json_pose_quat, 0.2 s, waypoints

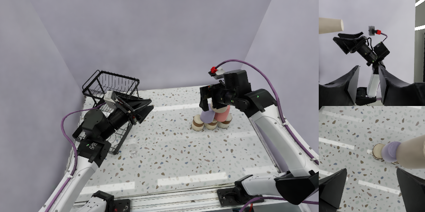R 337 -195 324, 74 22 -63, 26 -96 -3, 87. L 265 77 428, 64 -76 10, -3 10 99, 34. Camera -108 56 873, 63 -3 -78, -9 -100 -3
{"right": {"position": [0.337, -0.195, 0.324], "rotation": [0.070, -0.896, -0.113, -0.424], "gripper": 0.087}, "left": {"position": [0.265, 0.077, 0.428], "rotation": [0.700, 0.627, 0.243, 0.241], "gripper": 0.034}}

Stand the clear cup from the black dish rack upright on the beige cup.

{"right": {"position": [0.335, -0.164, 0.313], "rotation": [0.080, -0.888, -0.111, -0.438], "gripper": 0.088}, "left": {"position": [0.264, 0.077, 0.428], "rotation": [0.702, 0.626, 0.239, 0.241]}}
